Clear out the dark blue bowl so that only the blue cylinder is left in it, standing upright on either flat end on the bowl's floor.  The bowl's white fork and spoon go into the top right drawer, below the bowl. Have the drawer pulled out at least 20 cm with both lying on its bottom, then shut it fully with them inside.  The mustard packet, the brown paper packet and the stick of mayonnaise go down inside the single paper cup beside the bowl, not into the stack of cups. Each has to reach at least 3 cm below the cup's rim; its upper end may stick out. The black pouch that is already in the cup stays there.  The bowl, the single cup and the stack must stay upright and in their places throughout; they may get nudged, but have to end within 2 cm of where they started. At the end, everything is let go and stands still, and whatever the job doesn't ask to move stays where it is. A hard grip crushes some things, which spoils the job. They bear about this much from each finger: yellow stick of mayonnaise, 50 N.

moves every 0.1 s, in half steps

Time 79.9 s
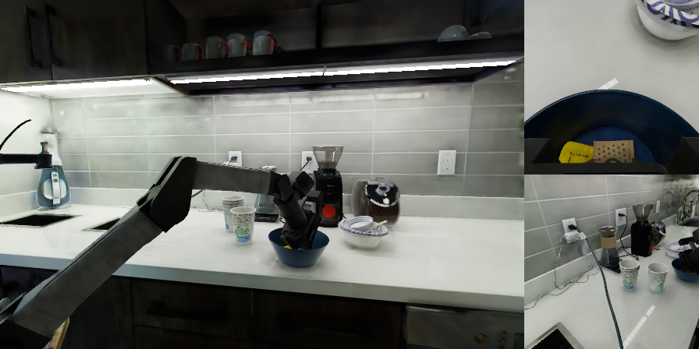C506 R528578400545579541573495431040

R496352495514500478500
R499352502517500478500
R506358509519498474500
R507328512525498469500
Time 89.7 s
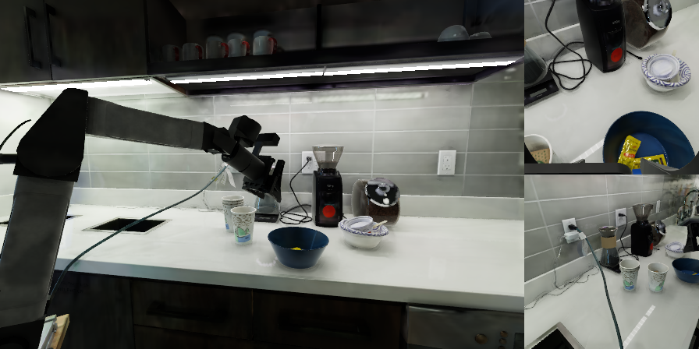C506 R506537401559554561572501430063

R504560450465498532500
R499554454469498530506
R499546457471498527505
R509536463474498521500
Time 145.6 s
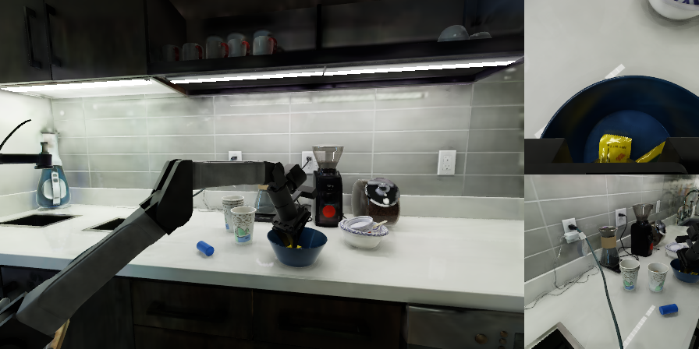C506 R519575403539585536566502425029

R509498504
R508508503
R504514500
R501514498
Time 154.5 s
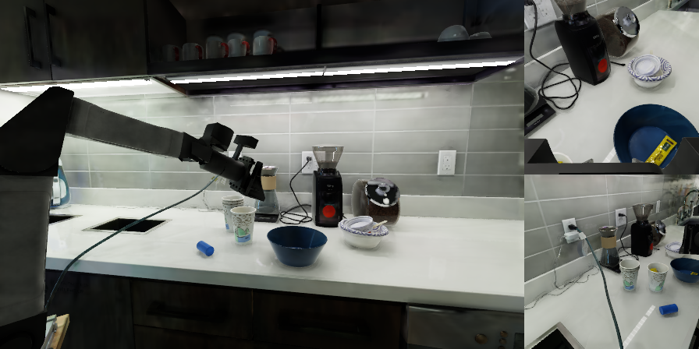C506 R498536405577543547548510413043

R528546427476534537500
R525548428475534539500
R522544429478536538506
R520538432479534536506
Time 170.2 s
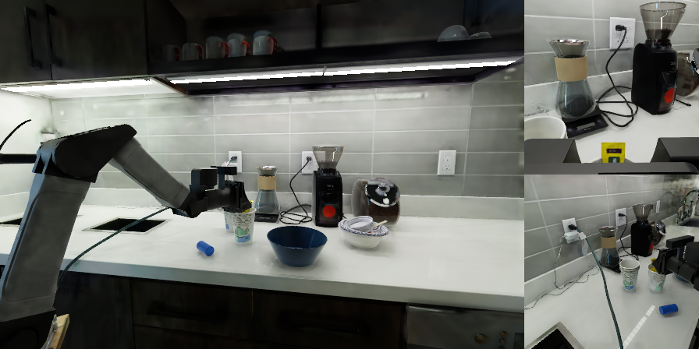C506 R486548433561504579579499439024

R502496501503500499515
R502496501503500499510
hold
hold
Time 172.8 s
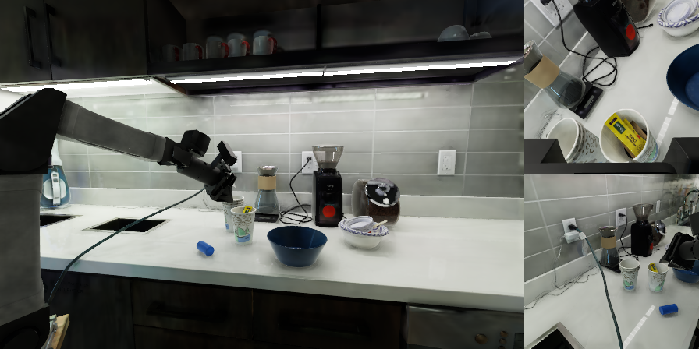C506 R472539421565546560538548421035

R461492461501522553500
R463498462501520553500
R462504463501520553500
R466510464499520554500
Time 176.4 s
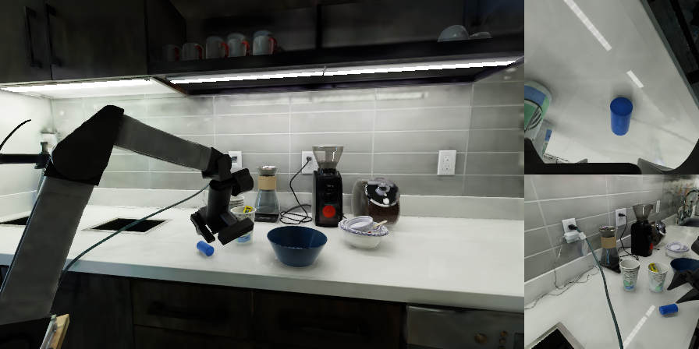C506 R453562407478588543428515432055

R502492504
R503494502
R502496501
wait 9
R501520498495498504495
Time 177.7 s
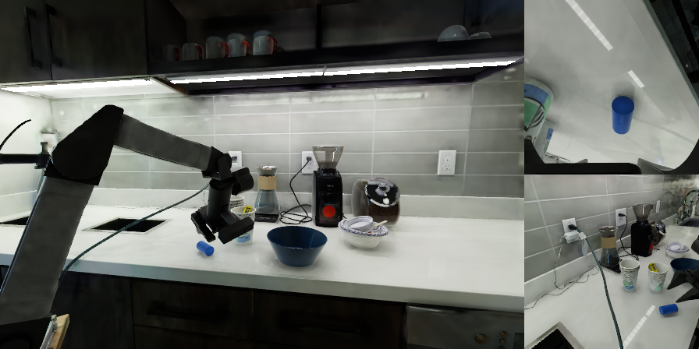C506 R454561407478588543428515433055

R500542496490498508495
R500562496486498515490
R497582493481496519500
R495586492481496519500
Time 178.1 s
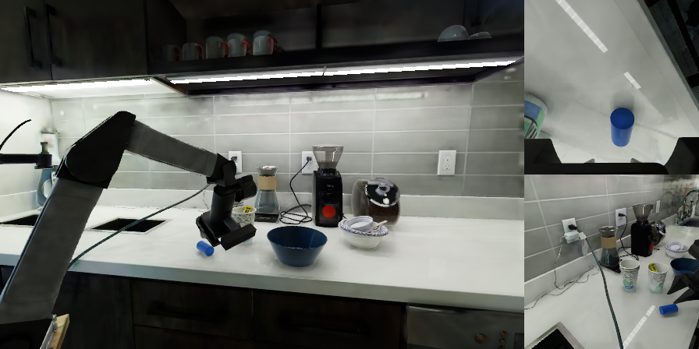C506 R454566407475588540427511432040

R492576490482496517500
R491562492486498515500
R491556492487498513500
R491554492487498513500
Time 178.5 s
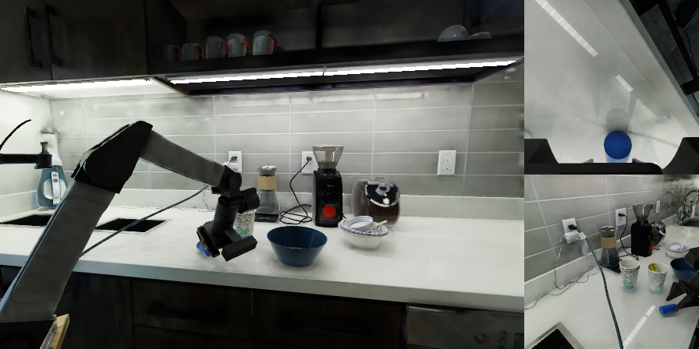C506 R454574407470589535427502431043

R491554492487498513500
R491544492488498511500
R493534493492498509500
R493524493494498506495
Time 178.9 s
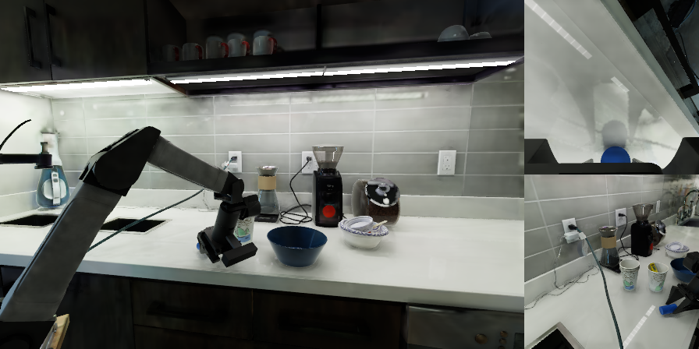C506 R453578406467589532427498431042

R494520494494498506495
R494520494494498506490
R494520494494498506490
R494520494495498504490
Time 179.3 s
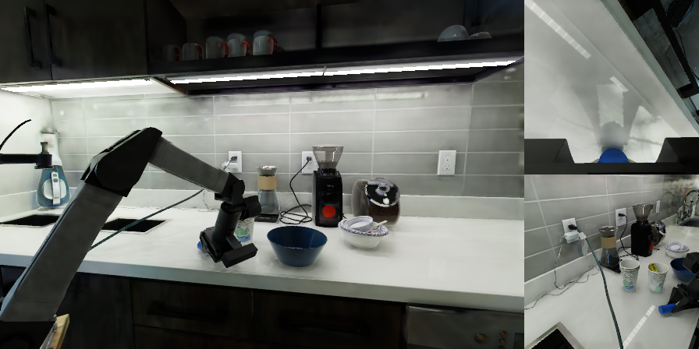C506 R453578406466589532428497431028

R494516494495500504490
R495516492495500504495
R495516492494500501495
R497490493493498493495
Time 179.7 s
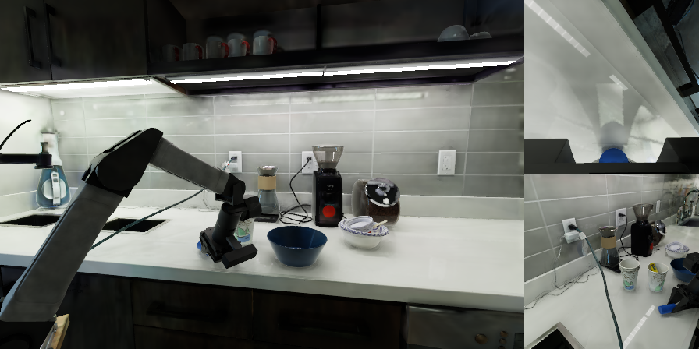C506 R453578406465588532428497431027

R498464492491496485505
R502430494490494475500
R505398496491492466500
R512376500492488457500
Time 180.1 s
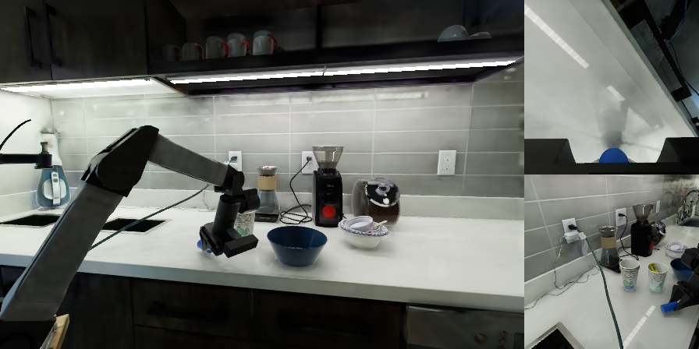C506 R454574405472593524430497429027

R520366499494486451500
R533380490493486448500
R537402479489486447500
R542422475486486448500
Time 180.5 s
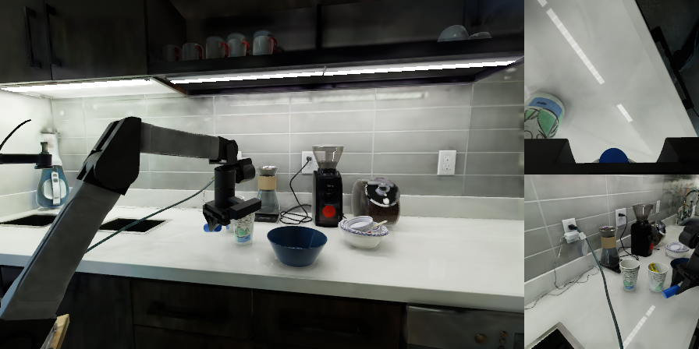C506 R461560406494598518436510424027

R546428477484486447500
R548434481484484447500
R550440482483484449500
R551450483482484450500
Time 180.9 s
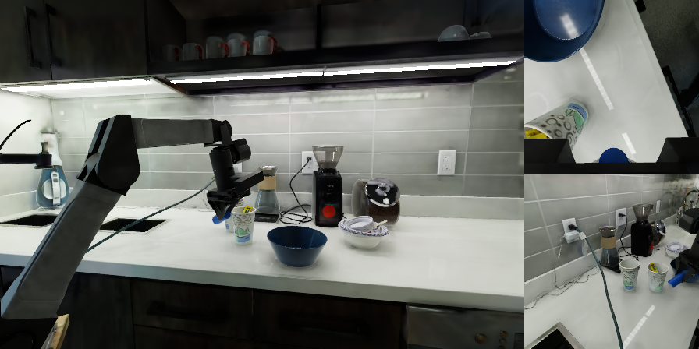C506 R469551404518598511446520418027

R553452484482486450500
R555448485483486449500
R555442488484484447500
R560440489484484447500
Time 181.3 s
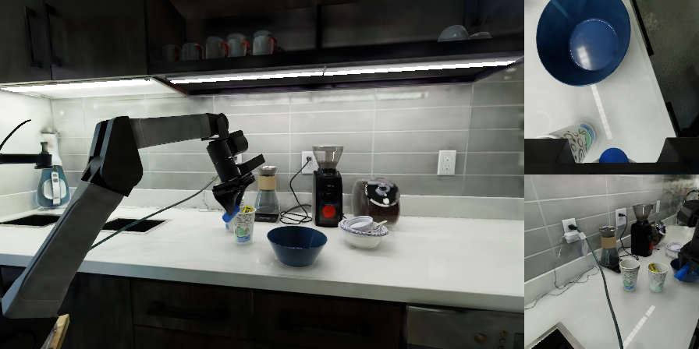C506 R477546401539592503457521412027

R565438495485484445500
R573438497489484443500
R579438499489484443500
R588440497492484442500
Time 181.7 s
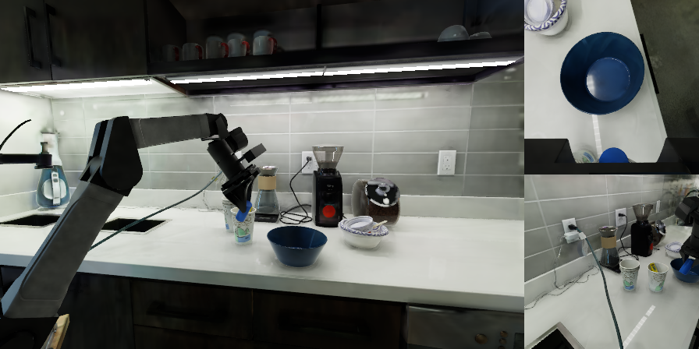C506 R486544400556583498469519407027

R594430494493484441500
R599424495497484441500
R607416493501484439500
R590414494506488449500
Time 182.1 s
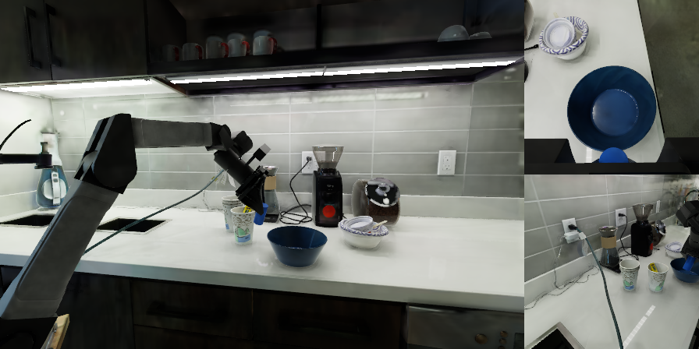C506 R500545398573568497483514402027

R589412495506488449500
R591412499506486447500
R568418501508488455500
R575422498506488454500
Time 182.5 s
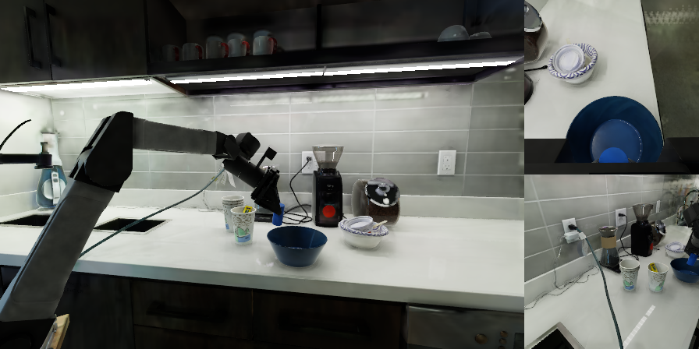C506 R512544397583555499491511401027

R582418498505488451500
R565420499507490457500
R560444498504492464500
R556466505502492471500
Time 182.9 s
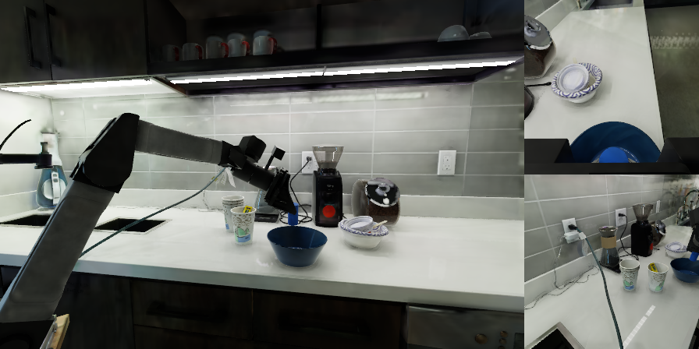C506 R522543396590544502498509400027

R543498511499492480500
R530526512498494489500
R517524514499496494500
R510524511501496498500
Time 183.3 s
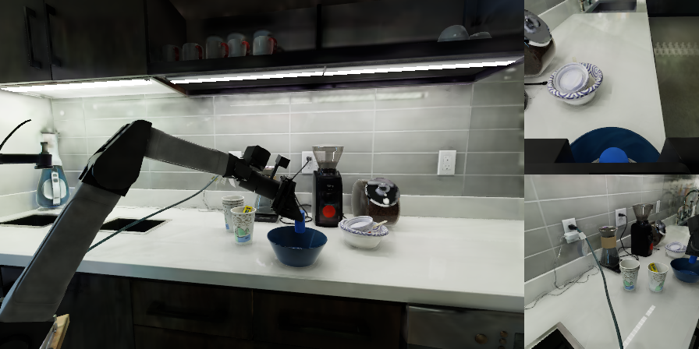C506 R526550396591542501500504400027

R510512511504498498500
R509508513504498498500
R509508513
R508506510504498498500
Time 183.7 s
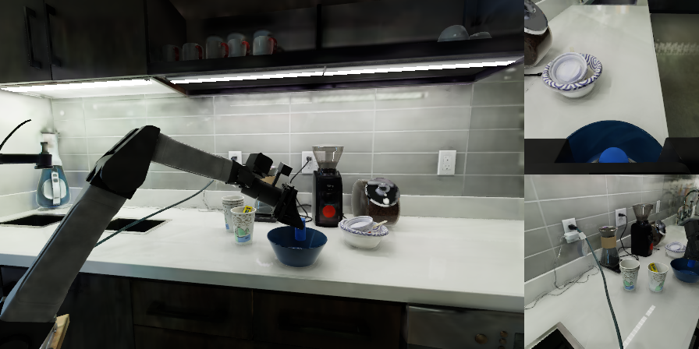C506 R527556397590544500500501400027

R506498509505498496500
R506492509505498496500
R506492509507498497500
R506496509507498497500
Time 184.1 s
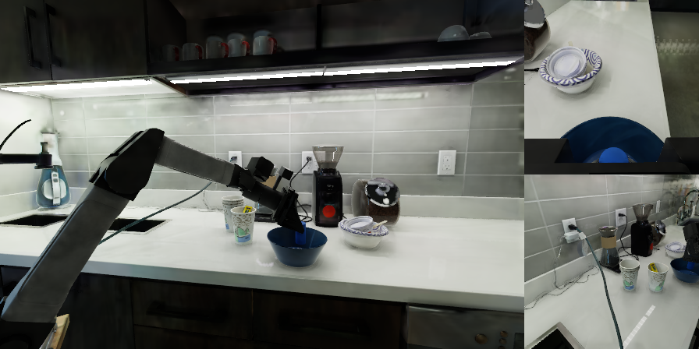C506 R527558397589545500500500400027

R508496510505498496500
R505492510507498497500
R506486509508498495500
R506478509509498494500
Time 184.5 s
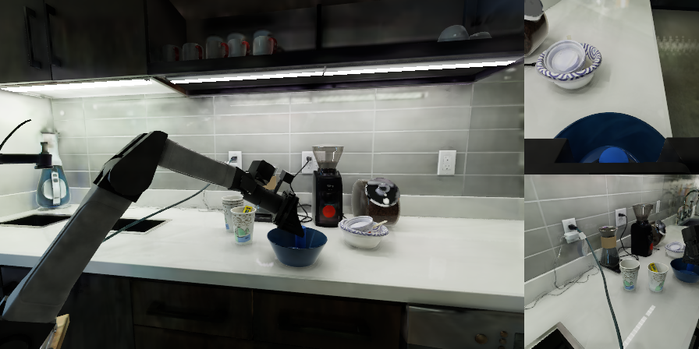C506 R527561397589546499500499400027

R506474509509498494500
R506474509509498494500
R505476508509498494500
R505476508508498495500
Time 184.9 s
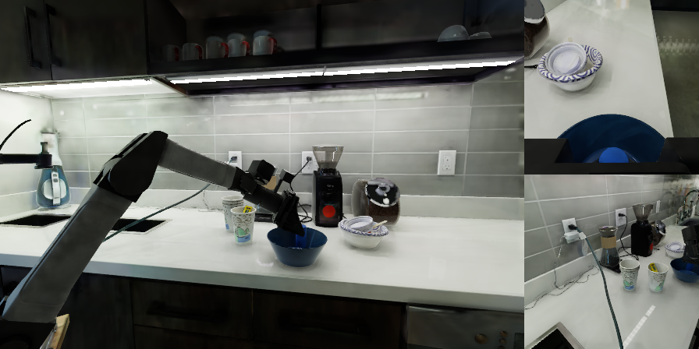C506 R528560398589545500500500400027

R503480507508498495500
R501482503
R500484500
R498486499
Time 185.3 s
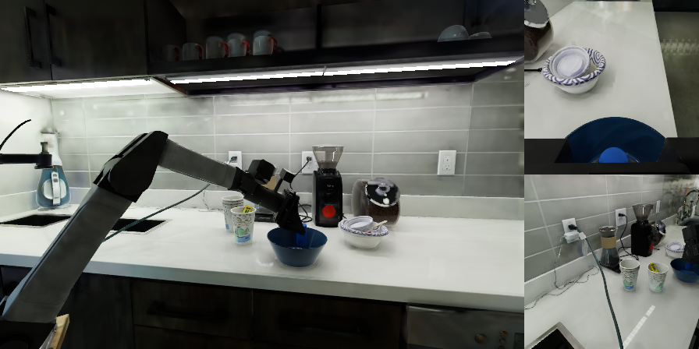C506 R528560399590544502501502400027

R497486498
R497484498
R497486498
R498490499
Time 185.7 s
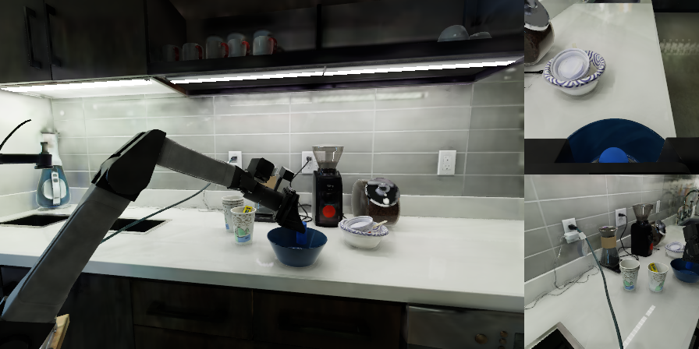C506 R528558399590543502501503400027

hold
R498504499
R500506500
R500506500
R500504500
R500506500
R500504500
R500504500
R500506500
R500504500
R500516500496500502500
R500528500495500504500
R500540500493500507500
R502552501492500509500
R502558501490500508500
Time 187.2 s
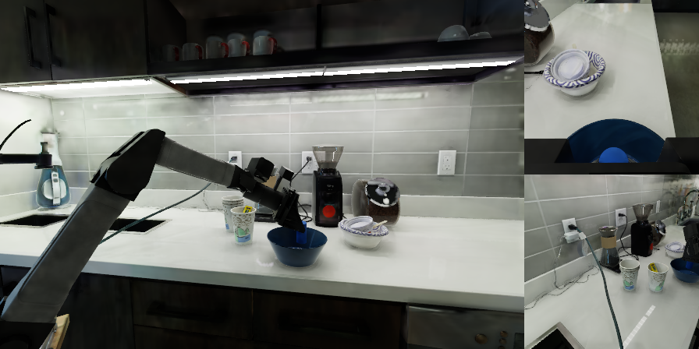C506 R528558399590543502501502400027

R502560501490500508500
R502554501492500509500
R502548501493500507500
R502548501493500507500
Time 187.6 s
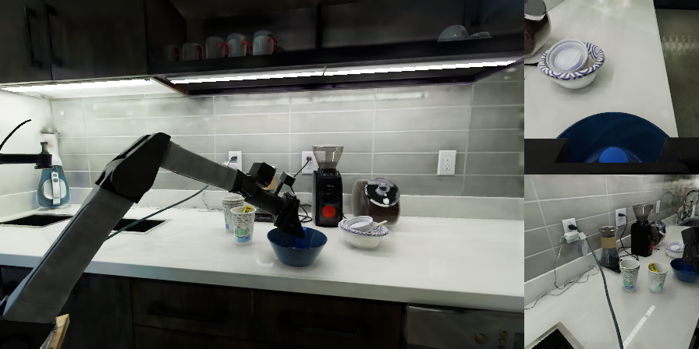C506 R528563399589546501501500400027

R502548501493500507500
R502542501494500506500
R502536501494500506500
R500530500495500504522
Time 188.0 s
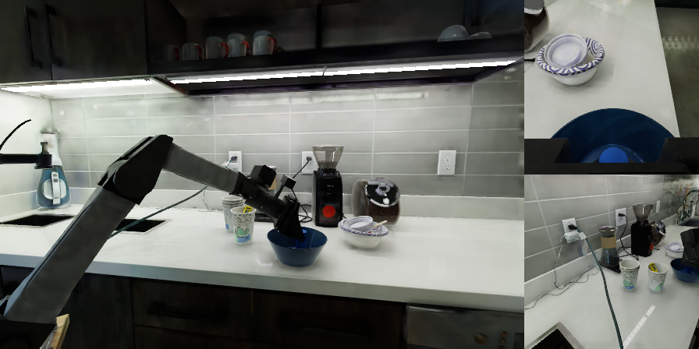C506 R528565399588547501501499400030

R500530500495500504522
R502530501495500504515
R502530501495500504500
R502526501
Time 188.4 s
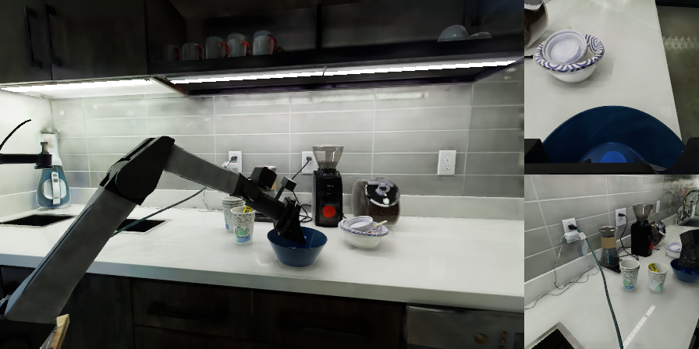C506 R528567399588548500501498400048

R502516501
hold
R502494501
R496476500502500497500
R493460500505500496500
R486442500507500493500
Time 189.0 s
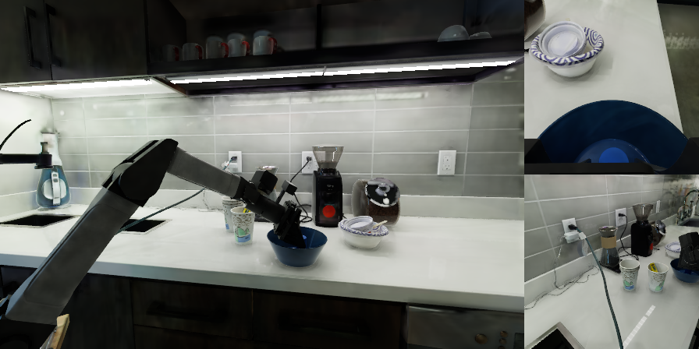C506 R528570398587549499501497400048

R479424499508500491500
R463398498507502493500
R447382494506502494500
R432378499501502498500
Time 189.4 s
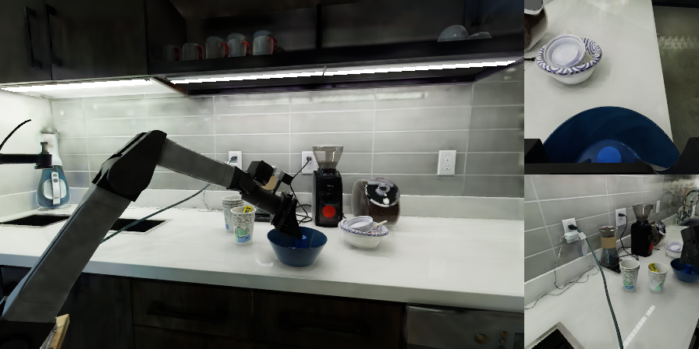C506 R524560398588548499501497400048

R424378503
R433392500500502500500
R441412488
R460442484
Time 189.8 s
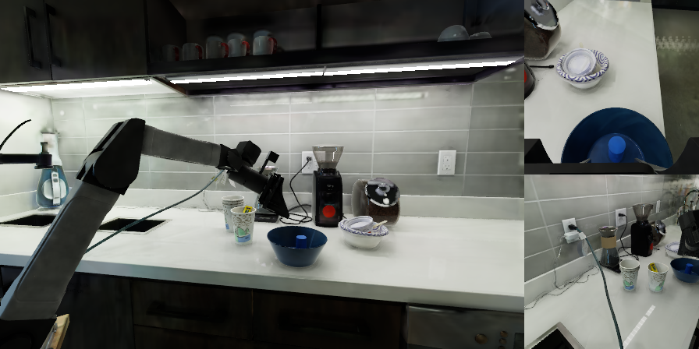C506 R516547400588548500502497400048

R475464484
R484474487
R488472492
R491468496
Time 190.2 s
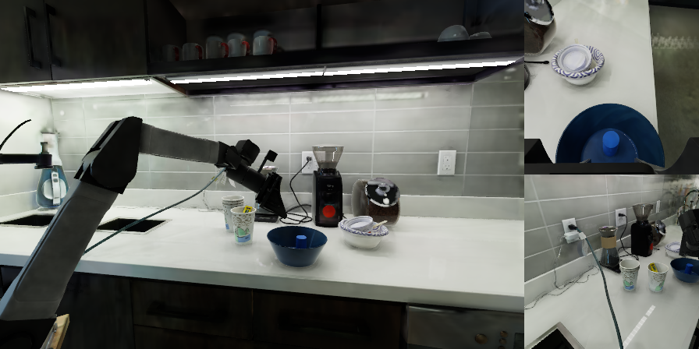C506 R515547398587550498501495400048

R491466496
R492466497
R493468500
R497478501
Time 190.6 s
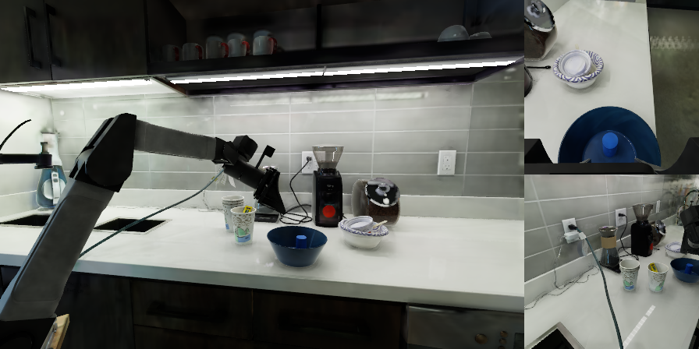C506 R514543398588548499500497400048

R499494502
R502506501
R500510500
R500508500
R500510500
R500510500
R500510500
R500508500
R500508500
R500508500
R500508500
R500508500
R500508500
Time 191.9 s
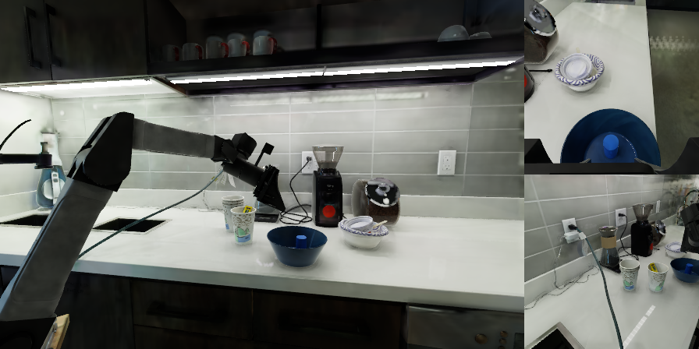C506 R514542398588547499500498400048

R502508501
R502506501
R502506501
R502504501
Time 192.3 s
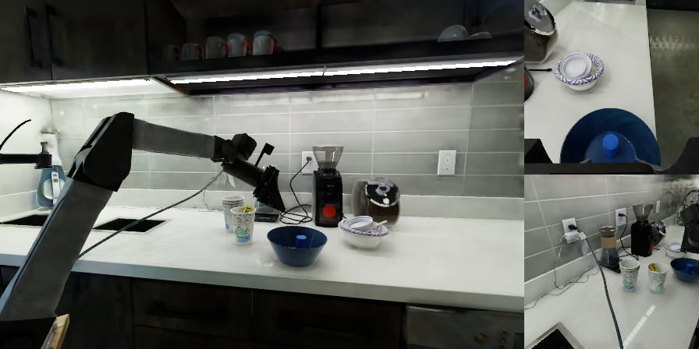C506 R513542398588547499500498400048

R502504501
R502504501
R502504501
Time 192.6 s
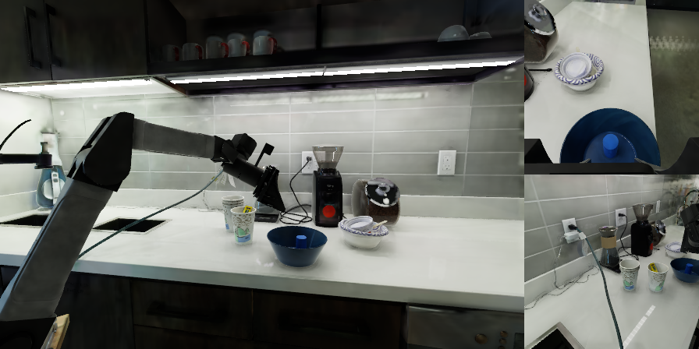C506 R513542398588547499500498400048

done
